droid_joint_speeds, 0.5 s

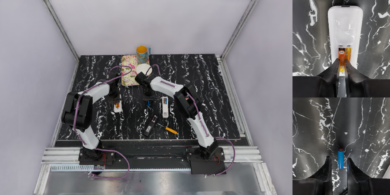R joints 43 133 106 -53 8 42, 339 14 22, 23 2 -97, 0 -100 -2, 25. L joints -16 101 62 -36 -6 -21, 324 224 40, 30 3 -95, 12 -99 0, 9. Camera -176 14 958, 50 1 -86, 0 -100 -1

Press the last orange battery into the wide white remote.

[0.00, 0.00, 0.02, -0.02, 0.01, 0.00, 1.00, 0.00, 0.00, 0.00, 0.00, 0.00, 0.00, 0.78]
